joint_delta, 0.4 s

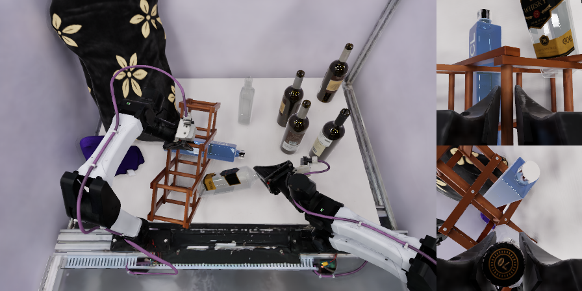R joints 48 40 11 7 19 87, 207 -102 148, 83 44 -34, -21 -32 -92, 27. L joints -14 87 79 -70 53 87, 263 123 224, -6 -80 -59, -97 20 -17, 12. Camera -160 12 968, 49 3 -87, 1 -100 -3

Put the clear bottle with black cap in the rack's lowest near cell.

R555541456584578535473 L500500500500500500488
